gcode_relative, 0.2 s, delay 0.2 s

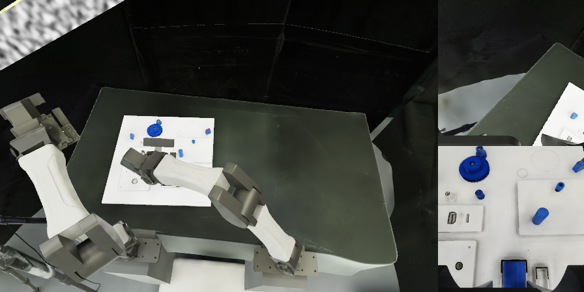R 247 175 48, 60 4 -80, 4 -100 -2, 44. L 241 456 234, 56 48 -68, 66 -75 1, 72. Camera -118 -25 899, 51 2 -86, 7 -100 3

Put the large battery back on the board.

T1 G91 G1 X-0.5 Y-0.1 Z-0.2 A0.0 B0.0 C0.0 S46.1
T2 G91 G1 X0.0 Y0.0 Z0.0 A0.0 B0.0 C0.0 S74.0
